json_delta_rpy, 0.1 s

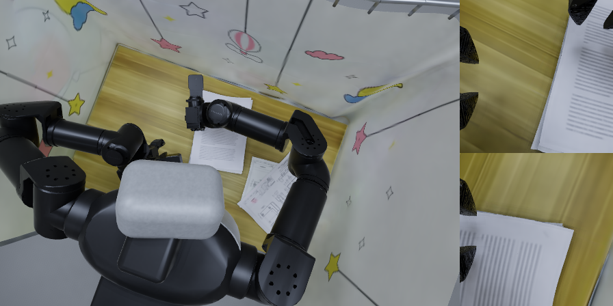R 331 91 68, 11 7 -99, 36 -93 -2, 34. L 179 189 71, 38 -1 -93, -83 -44 -34, 32. Camera 176 -77 1125, 7 2 -100, 33 -94 0

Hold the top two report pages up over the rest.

{"right": {"position": {"x": 0.8, "y": -8.3, "z": 0.1}, "rotation": {"roll": 1.0, "pitch": -2.0, "yaw": 3.4}, "grip": 0.38}, "left": {"position": {"x": -0.3, "y": 0.8, "z": -0.3}, "rotation": {"roll": 0.1, "pitch": -0.1, "yaw": 0.1}, "grip": 0.35}}
